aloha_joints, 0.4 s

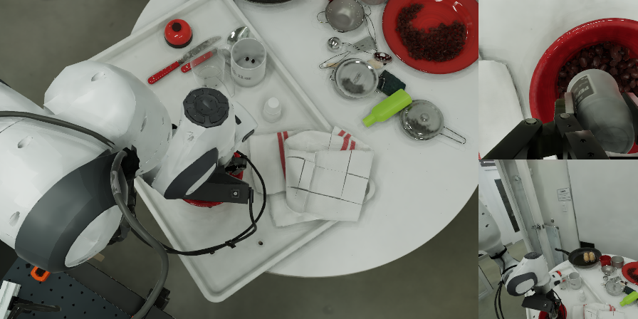R joints -6 35 -2 -135 2 169 -36, 473 -71 125, -1 0 -100, -44 90 0, 36. Camera 232 -273 1232, 25 15 -96, 52 -85 0
[-0.108, 0.607, -0.033, -2.362, 0.034, 2.955, -0.621, 0.43]

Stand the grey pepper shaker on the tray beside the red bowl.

[-0.009, 0.577, -0.017, -2.371, 0.014, 2.941, -0.579, 0.00]
